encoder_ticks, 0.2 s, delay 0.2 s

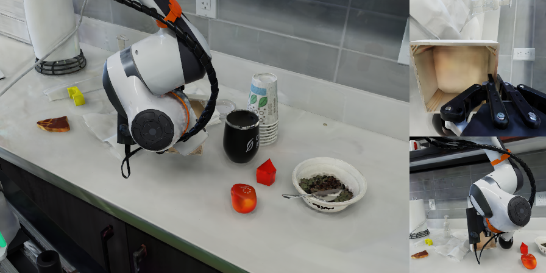R joints -22 2 -16 -153 91 113 -60, 457 -85 170, 70 63 -35, 30 19 94, 6. Camera -157 -792 687, 58 59 -55, 72 -70 1
1800,2068,1869,311,3082,3333,1369,6

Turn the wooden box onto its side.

1692,2356,1847,430,3065,2986,1155,0
